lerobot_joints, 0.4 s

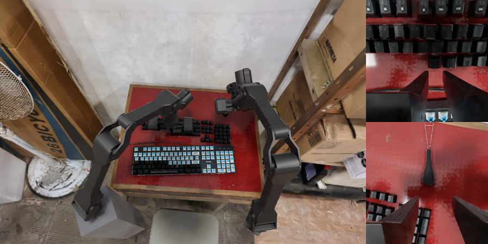R joints -42 112 91 -48 0 0, 444 -219 107, 35 8 -93, 21 -98 -1, 37. L joints 21 130 106 -67 0 -40, 343 41 40, 0 0 -100, 2 -100 0, 16. Camera -83 -33 933, 47 3 -88, 8 -100 1
{"right_j1.pos": -41.8, "right_j2.pos": 112.1, "right_j3.pos": 91.0, "right_j4.pos": -48.2, "right_j5.pos": -0.5, "right_j6.pos": -0.4, "right_grip.pos": 43, "left_j1.pos": 20.7, "left_j2.pos": 129.6, "left_j3.pos": 106.1, "left_j4.pos": -66.5, "left_j5.pos": -0.4, "left_j6.pos": -39.5, "left_grip.pos": 19}

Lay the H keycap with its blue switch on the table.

{"right_j1.pos": -41.8, "right_j2.pos": 112.1, "right_j3.pos": 91.0, "right_j4.pos": -48.2, "right_j5.pos": -0.5, "right_j6.pos": -0.4, "right_grip.pos": 44, "left_j1.pos": 14.0, "left_j2.pos": 114.1, "left_j3.pos": 87.0, "left_j4.pos": -62.5, "left_j5.pos": -0.9, "left_j6.pos": -48.7, "left_grip.pos": 19}
